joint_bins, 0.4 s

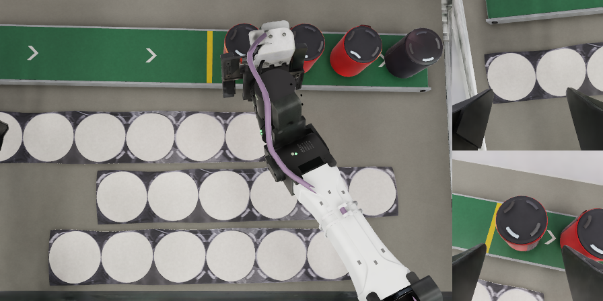R joints 26 116 90 0 15 7, 545 -88 172, 89 15 -43, 16 -99 -1, 91. L joints 20 99 82 -35 15 19, 421 425 151, 63 -4 -77, -7 -100 0, 90. Camera 303 -12 878, 10 -3 -99, 1 -100 3

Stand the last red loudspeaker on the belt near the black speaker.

129 121 124 125 129 128 255 128 128 128 128 128 128 255
